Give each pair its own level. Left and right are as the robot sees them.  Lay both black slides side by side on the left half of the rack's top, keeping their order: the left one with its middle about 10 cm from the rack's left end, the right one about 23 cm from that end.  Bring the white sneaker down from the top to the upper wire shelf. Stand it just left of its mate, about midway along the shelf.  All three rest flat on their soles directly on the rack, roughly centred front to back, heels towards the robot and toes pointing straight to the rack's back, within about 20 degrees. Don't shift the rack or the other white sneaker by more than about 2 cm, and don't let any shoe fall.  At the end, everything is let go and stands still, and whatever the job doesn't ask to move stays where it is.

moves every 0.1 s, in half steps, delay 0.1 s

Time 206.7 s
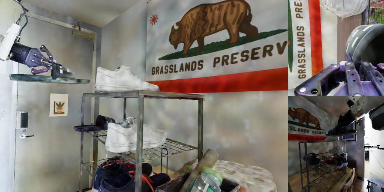C499 R406473425587526542479596484009e340477280

R501500496
R501500496
R501500496
R501500496
R501500496
R501500496
R501500496
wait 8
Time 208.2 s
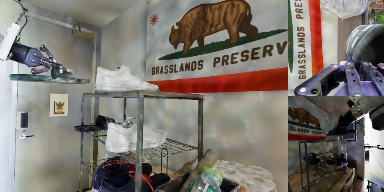C499 R406473425587526542479596484009e340477280

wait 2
R523500517
R547502532
R587504564
R620506591
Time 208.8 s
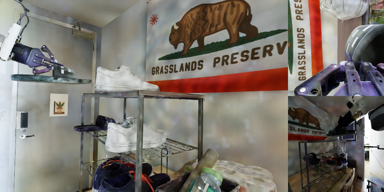C499 R409473425587526541479596484009e340477281

R648502616
R662502631
R666502640
R665502644
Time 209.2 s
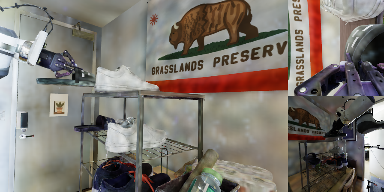C499 R432476437588527540479596483009e348473296

R658500642504494501491
R651498639504494499491
R627496622504496499491
R603496606
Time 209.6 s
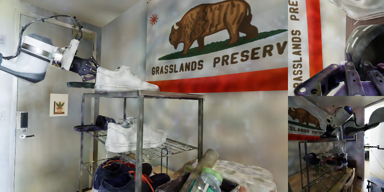C499 R452477450587528540477596483009e361472311

R578498589
R563498576501494496491
R557502567501494496491
R555508561499494494491
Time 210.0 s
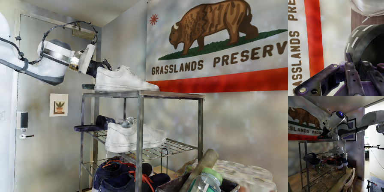C499 R463478459587528540476596485009e371474321

R554516557499494494491
R554520555497494495491
R538516549499494494491
R524508540499494494491
